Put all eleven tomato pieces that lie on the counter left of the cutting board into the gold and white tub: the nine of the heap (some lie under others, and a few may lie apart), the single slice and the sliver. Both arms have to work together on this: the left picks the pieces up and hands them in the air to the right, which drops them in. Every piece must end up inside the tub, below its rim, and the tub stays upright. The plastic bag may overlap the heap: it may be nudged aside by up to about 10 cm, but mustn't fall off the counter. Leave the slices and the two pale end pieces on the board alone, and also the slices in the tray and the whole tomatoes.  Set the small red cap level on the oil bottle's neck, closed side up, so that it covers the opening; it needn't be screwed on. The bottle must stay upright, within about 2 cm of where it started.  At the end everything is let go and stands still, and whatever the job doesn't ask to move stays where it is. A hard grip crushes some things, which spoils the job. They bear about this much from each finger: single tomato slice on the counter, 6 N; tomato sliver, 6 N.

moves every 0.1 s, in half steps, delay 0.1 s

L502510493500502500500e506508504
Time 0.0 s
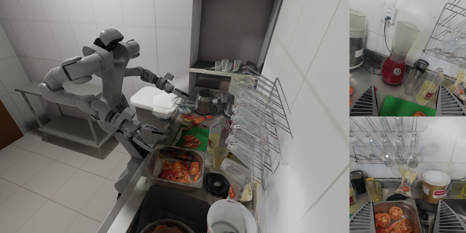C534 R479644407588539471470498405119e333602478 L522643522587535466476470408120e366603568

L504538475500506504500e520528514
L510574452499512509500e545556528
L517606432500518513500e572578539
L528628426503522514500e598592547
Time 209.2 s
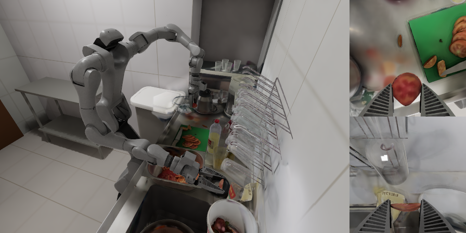C534 R553668362591522466465499406057e402644435 L535673544501600497437498422054e494538591

R507496440500510500500 L503448469497504491500
R510494434500510500500 L510468481499504492500
R510492434500510500500 L518482491500502494500e497480493
R510490434500510500500 L522488496e500478487
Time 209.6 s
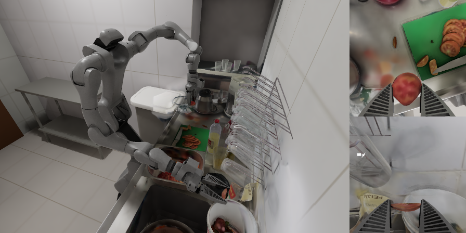C534 R554669350589523460459499409057e407643432 L532667540502600496436499423054e491534593

R510490434497510499500 L530482489497502493500
R510492434497512499500 L528486490497504493500
R510492434500512500500 L527490492500504494500
R510490441500508500500 L510496498e501488491
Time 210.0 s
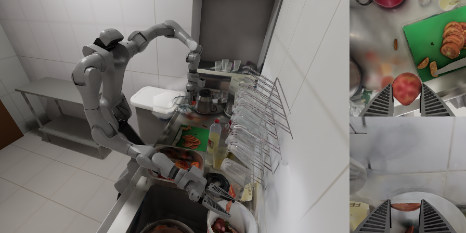C534 R555669337585523453452499413057e414641429 L534666539504600496436499423054e491532591

R508490448498506501500 L508496499
R507490472497504499524 L509494497
R505490490497502499524 L508498499
R503494497498500501513 L506498500
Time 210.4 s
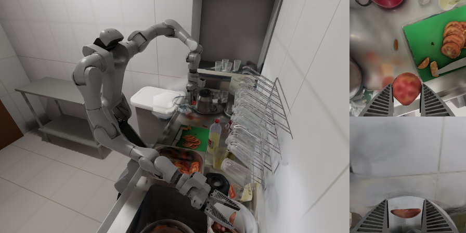C534 R556668329583523449448499415073e418639426 L534665539504600496435500424054e492531590

R502496499
hold
hold
hold
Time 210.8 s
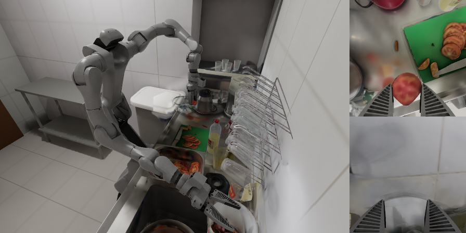C534 R556668329583523449448499415079e418639426 L535665539505600496435500424054e492531590

R477496517
R452494533
R440506535
R460512525
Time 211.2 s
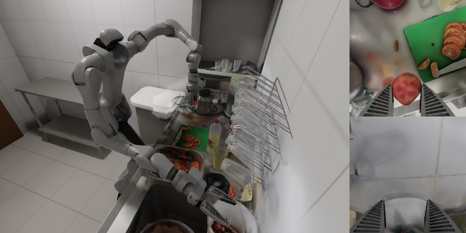C534 R551665332583522449448498415079e413641428 L535665539505600496435500424054e492531590

R467510521
R466504519
R468506518
R474506516
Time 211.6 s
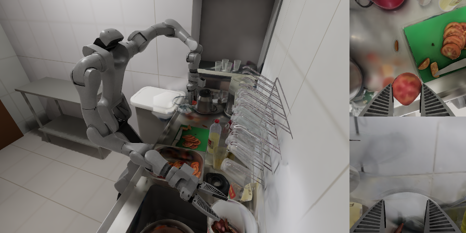C534 R545665337583522449448498414079e405643432 L535665539505600496435500424054e492531590

R479506512
R483506511
R485506510
R486506507
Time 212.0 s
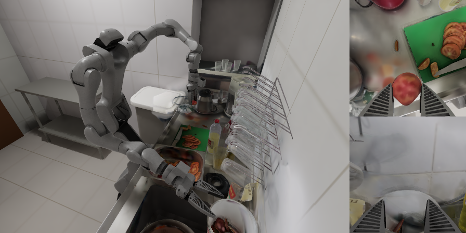C534 R541665339583522449448497414079e401644434 L535665539505600496435500424054e492531590

R488506507
R488504507
R488504507
R491506503
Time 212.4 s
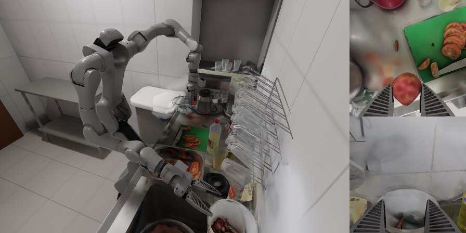C534 R539665340583523449448498414079e399644435 L535665539505600496435500424054e492531590

R494506502
R496504501
R498504501
R497506499
R497506499
R498504501
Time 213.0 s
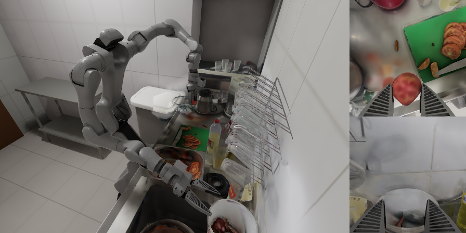C534 R539665340583523449448498415079e399644435 L535665539505600496435500424054e492531590

R498504501
hold
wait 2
R508500516500496500500e497500503
R529502566498486501500e491500505
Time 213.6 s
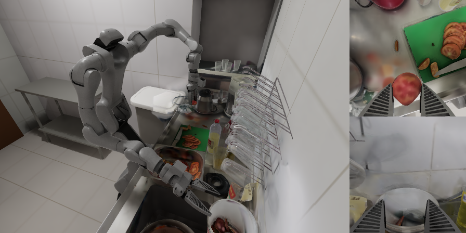C534 R538665341583523449448498414079e398644435 L535665539505600496435500424054e492531590

R558502639494470502500e481502511
R570502700491458503500e470502516
R568502757490448502500e462502518
R548506807492440501500e453500522
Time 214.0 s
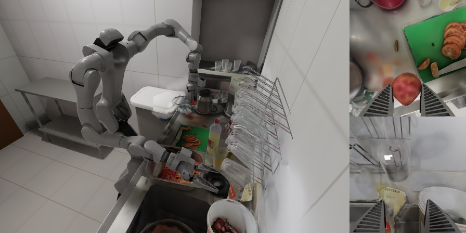C534 R550667374592524470470495405079e394644438 L535665539505600496435500424054e492531590

R518510841494436502500e447498524
R481508861498432501500e443496523
R475500708497460499500e464496511
R454494703499462498500e461494510
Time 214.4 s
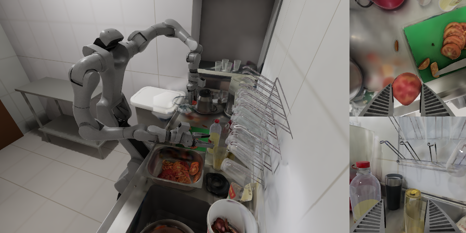C534 R551670441596525512514493401079e384644443 L535665539505600496435500424054e492531590

R417488793503446497500e450490514
R435488699504462499500e464494511
R426484668504468499500e467492508
R390474722506456498500e457488510
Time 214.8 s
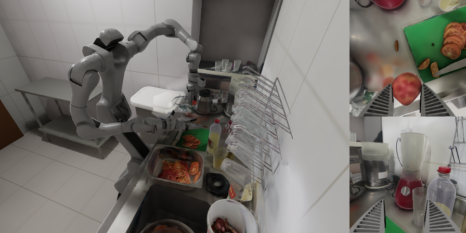C534 R537669486589523539541495409079e376642445 L535665539505600496435500424054e492531590

R375468721507456497500e455488510
R401468654505468496500e466490506
R437478589503482497500e480494503
R474486533501492497500e491496499
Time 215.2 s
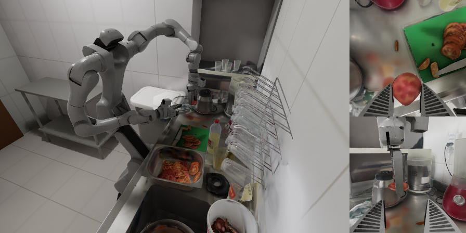C534 R516664523576521562563499423079e369641447 L535665539505600496435500424054e492531590

R494492507
R500494500
R500496500
R500496500
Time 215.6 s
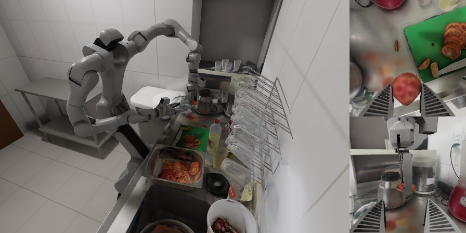C534 R514663526575520564565499424079e368640447 L535665539505600496435500424054e492531590

R501494502
hold
hold
R518500515502500499492
R534502528503502501492
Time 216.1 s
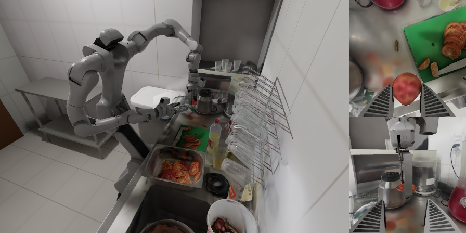C534 R514663526575520564565499424077e369640448 L535665539505600496435500424054e492531590

R545504535
R547506534503502503500
R549508533
R545508535501500504500
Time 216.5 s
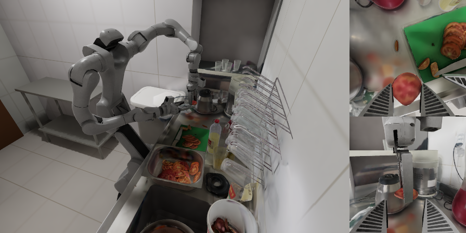C534 R522663533575519563565501424071e377642453 L535665539505600496435500424054e492531590

R529506521
R525504516501500504500
R525508521
R524506523
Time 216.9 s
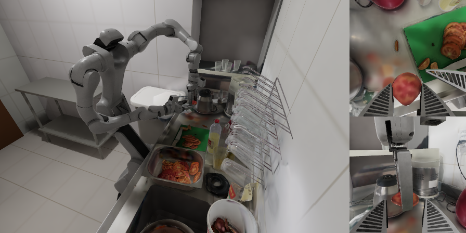C534 R529664537575519564565502424071e383642456 L535665539505600496435500424054e492531590

R514506514
R512504510
R513504512503502501500
R513502512
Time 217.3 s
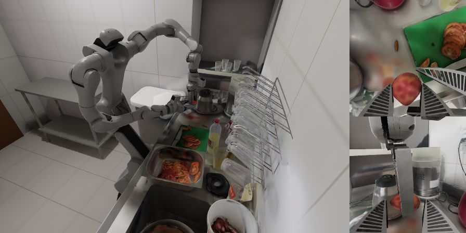C534 R532665540575520564564503424071e387642458 L535665539505600496435500424054e492531590

R509502512
R508500510
R508500510
R510500509
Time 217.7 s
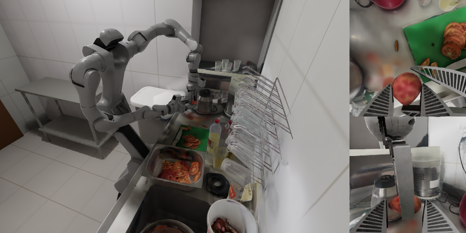C534 R534665541575520563564504423071e389642460 L535665539505600496435500424054e492531590

R510502509
R505500507500500500489
R501500504500500500489
hold
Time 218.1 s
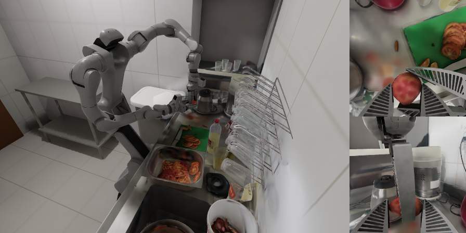C534 R535666543575520563564504423062e390642460 L535665539505600496435500424054e492531590

hold
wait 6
R500500500500500500506
R500500500500500500506
hold
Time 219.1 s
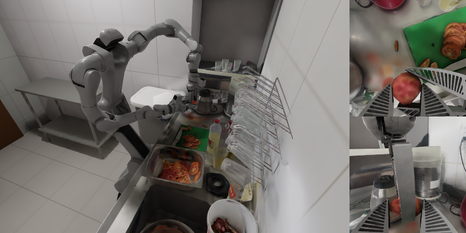C534 R535666543575520563564503423064e391642460 L535665539505600496435500424054e492531590

hold
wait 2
R498500501500500500494
R498500501500500500494
hold
